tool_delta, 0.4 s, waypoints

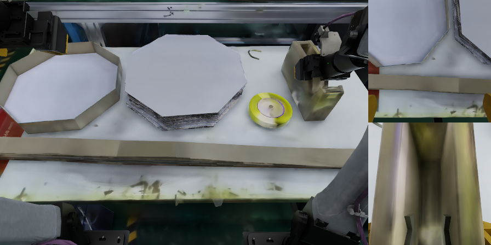R 376 466 539, -3 79 61, 100 1 5, 64. L -275 251 357, 0 89 45, 100 -1 2, 93. Camera 551, 0 80 61, 100 0 0

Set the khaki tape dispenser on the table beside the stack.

R479500511500491501465 L501502501
